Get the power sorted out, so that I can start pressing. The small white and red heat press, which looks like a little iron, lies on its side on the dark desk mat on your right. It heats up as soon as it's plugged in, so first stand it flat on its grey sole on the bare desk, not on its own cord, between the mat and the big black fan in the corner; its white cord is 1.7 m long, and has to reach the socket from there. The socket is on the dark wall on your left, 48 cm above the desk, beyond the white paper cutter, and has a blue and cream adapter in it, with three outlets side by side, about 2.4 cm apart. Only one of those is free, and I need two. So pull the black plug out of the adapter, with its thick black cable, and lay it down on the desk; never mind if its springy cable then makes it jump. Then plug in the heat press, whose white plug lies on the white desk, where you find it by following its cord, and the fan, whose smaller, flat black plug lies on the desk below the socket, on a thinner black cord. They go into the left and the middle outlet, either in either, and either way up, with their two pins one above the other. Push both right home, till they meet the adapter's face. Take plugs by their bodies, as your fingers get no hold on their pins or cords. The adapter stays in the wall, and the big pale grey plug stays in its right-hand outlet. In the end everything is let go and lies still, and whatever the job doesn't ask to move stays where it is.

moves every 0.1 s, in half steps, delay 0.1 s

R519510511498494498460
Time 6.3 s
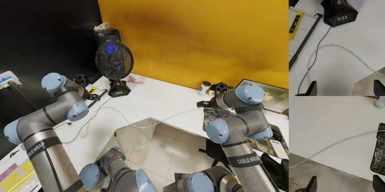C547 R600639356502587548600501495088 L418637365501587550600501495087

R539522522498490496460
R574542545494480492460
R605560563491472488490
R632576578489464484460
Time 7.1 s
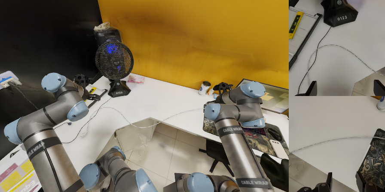C547 R620652369500591542599493516040 L418637365501587550600501495087

R673596596487454483500
R673596598487454483500
R673598598487454483500
R671598598487454483500
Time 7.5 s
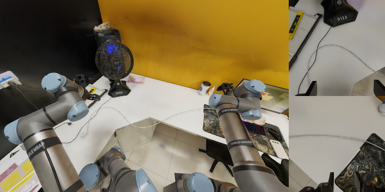C547 R643664382499593536592487537037 L418637365501587550600501495087

R671598598487454481500
R671598598487454481500
R671598598487454481500
R673598598487454481500
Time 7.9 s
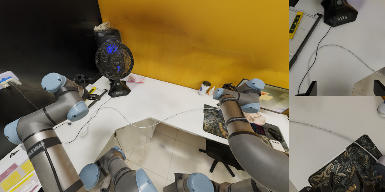C547 R661675392499595532583483553037 L418637365501587550600501495087

R673598596487454481500
R673600596485454483500
R671600596485454483500
R671600596485454483500
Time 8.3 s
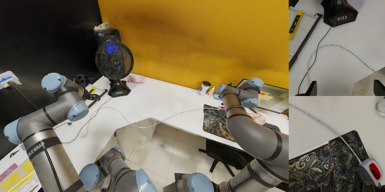C547 R681686404501596527570480569037 L418637365501587550600501495087

R671600596485454481500
R666598595487456483500
R662594591487456483500
R640582578489462484500
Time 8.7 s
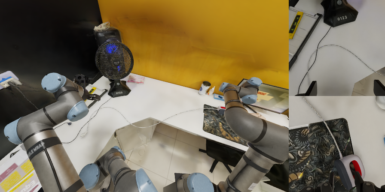C547 R702698416504598521554480582037 L418637365501587550600501495087

R617570565489468486500
R580550544494478490500
R551532528496486494500
R529518515498494496500
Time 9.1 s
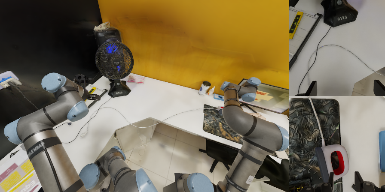C547 R717706425507598518540481590037 L418637365501587550600501495087

R514510507
R508506504
R504504502
hold
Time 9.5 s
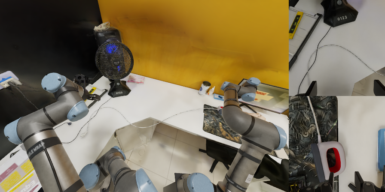C547 R719707426508598518539481590037 L418637365501587550600501495087

hold
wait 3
R498520506488494501500
R497540514478488499500
R495580530456478496500
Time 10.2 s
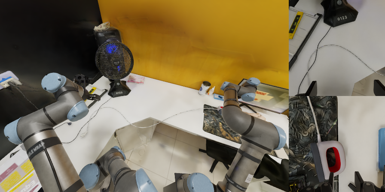C547 R719708426508598516538482590037 L418637365501587550600501495087

R492610544440468493500
R496622538444470493500
R497626528452474494500
R499614512468482495500
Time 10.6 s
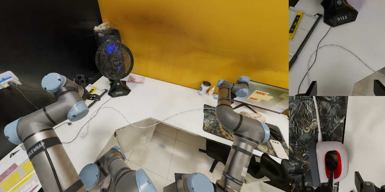C547 R719720430509600497529500596037 L418637365501587550600501495087

R502602502482490499500
R504588496490494498500
R506580494
R504558496
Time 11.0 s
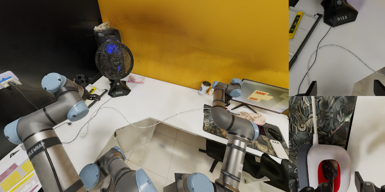C547 R719732431511599487523510597037 L418637365501587550600501495087

R502540496
R500524498
R500512498
R500508498500500500463
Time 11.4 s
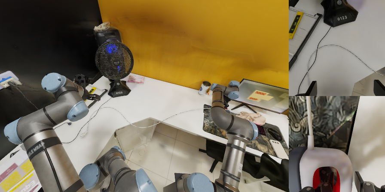C547 R720738431511598487523510597037 L418637365501587550600501495087

R500504500500500500463
R500502500500500500463
hold
R500500500500500500472
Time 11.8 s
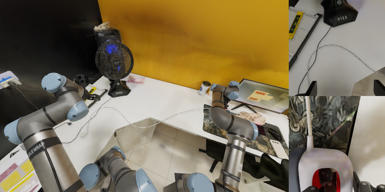C547 R720739431512598487523510597026 L418637365501587550600501495087

R500500500500500500477
R500500500500500500477
R500500500500500500477
R498478498
R494458496
R486434493502500500490
R478410493506500498490
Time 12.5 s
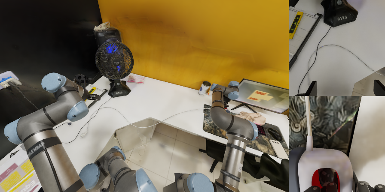C547 R719738430511598486523511597024 L418637365501587550600501495087

R454404490518502493490
R429410487528504489490
R407422482539506484490
R391432479547508480490
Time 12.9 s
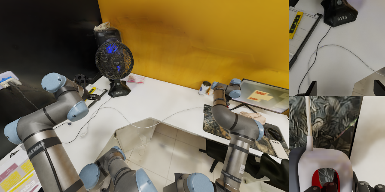C547 R715728429513599491524505597024 L418637365501587550600501495087

R379438475551510480490
R375442474553510478490
R371444472555510477490
R369446472557510475490
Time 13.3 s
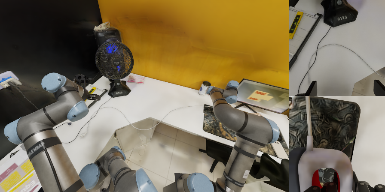C547 R702721427522597510527484595024 L418637365501587550600501495087

R365448470559510475490
R363450470561510475490
R356454468563510473490
R352456467565510473490
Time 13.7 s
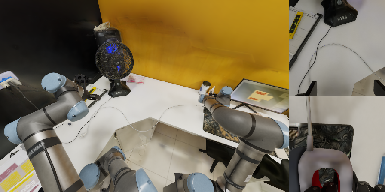C547 R684715423534588534527456585024 L418637365501587550600501495087

R346462465567510473490
R340468463569512471490
R334474461573512471490
R328482460575512471490
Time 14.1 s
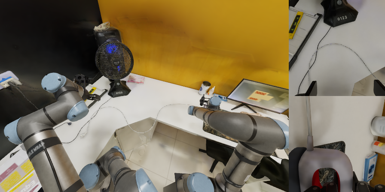C547 R667713420544573552524434571024 L418637365501587550600501495087

R322490456579512468490
R318500452579512468490
R311508448581514468490
R307512445583514468490
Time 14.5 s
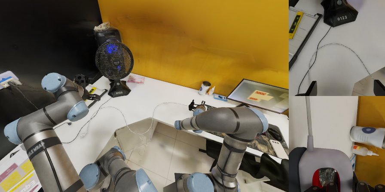C547 R643712416557543570515411542024 L418637365501587550600501495087

R317528446579514470490
R327542446575512473490
R374562456555510481490
R414578464538506488490
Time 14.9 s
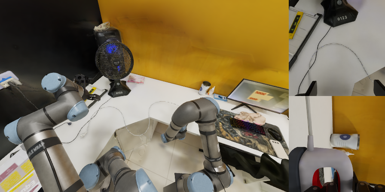C547 R624714411564514576504401514024 L418637365501587550600501495087

R453566474520504495490
R475548485510502498490
R488526493
R494512498
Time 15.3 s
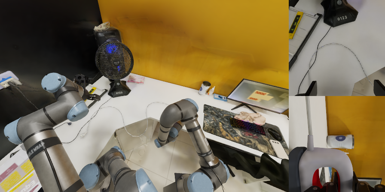C547 R616721408566502575501400502024 L418637365501587550600501495087

R496506500
hold
hold
hold
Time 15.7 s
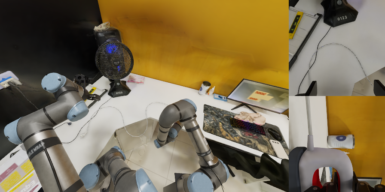C547 R616723408566502575501400502024 L418637365501587550600501495087

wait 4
R500502500
R500504500
R500504500
R500506500
R500508500
R500508500
R500508500
R502508500
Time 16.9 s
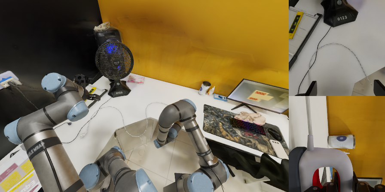C547 R615724408566502575501400502023 L418637365501587550600501495087

R502508500
R500508500
R500500500
hold
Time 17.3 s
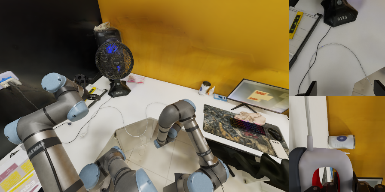C547 R615724408566502575501400501023 L418637365501587550600501495087

hold
R500496498
R500494498
R498492498
R498494498
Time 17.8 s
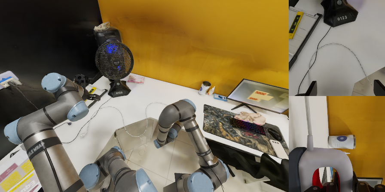C547 R615724408566502575501400502023 L418637365501587550600501495087

R498494500
hold
R500498500502500500514
R500500500502500500514
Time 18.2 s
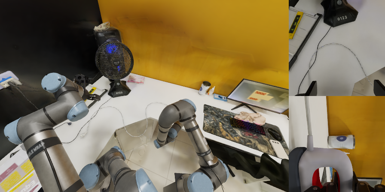C547 R615723408566502575501400502023 L418637365501587550600501495087

R500500500502500500514
R500502500500500500514
R500502500500500500513
hold
